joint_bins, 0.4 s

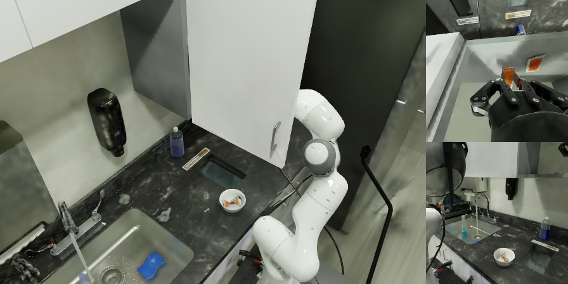R joints 73 -47 -80 -78 -44 118 -8, 570 -474 538, 66 -16 -73, 21 98 -3, 34. Camera -178 678 1419, 41 -59 -70, -82 -57 0

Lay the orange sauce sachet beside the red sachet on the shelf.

129 125 123 121 125 137 131 0
